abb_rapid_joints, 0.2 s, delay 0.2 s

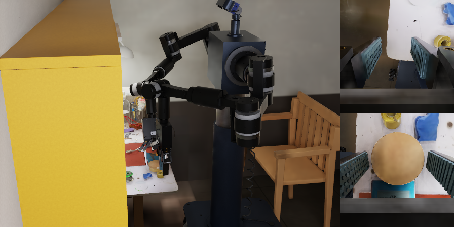R joints -20 102 -46 89 60 -41, 370 143 31, -4 42 -91, 100 9 0, 75. L joints 5 28 -108 94 -87 124, 349 316 92, 1 0 -100, 17 -99 0, 41. Camera 479 1775 866, -10 -93 -34, -99 11 0
T_ROB_R: MoveAbsJ [-20.2,102.0,-46.3,89.2,59.5,-40.9], vmax, fine, tool0;
T_ROB_R: g_MoveTo 74.6;
T_ROB_L: MoveAbsJ [4.8,27.8,-108.2,93.7,-86.5,124.0], vmax, fine, tool0;
T_ROB_L: g_MoveTo 40.8;

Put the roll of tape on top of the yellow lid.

T_ROB_R: MoveAbsJ [-17.9,101.1,-48.4,90.5,60.7,-39.4], vmax, fine, tool0;
T_ROB_R: g_MoveTo 76.5;
T_ROB_L: g_MoveTo 41.9;
